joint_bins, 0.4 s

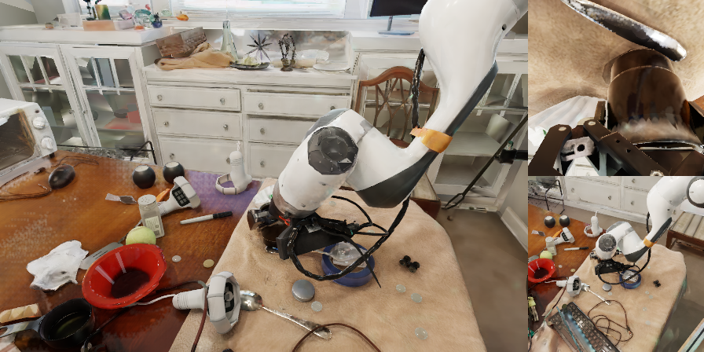R joints -25 38 35 -116 -94 139 118, 650 45 50, 45 -36 -82, 62 79 -1, 74. Camera 383 528 511, 44 -73 -52, -85 -52 0

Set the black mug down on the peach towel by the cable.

110 99 145 118 176 135 94 101
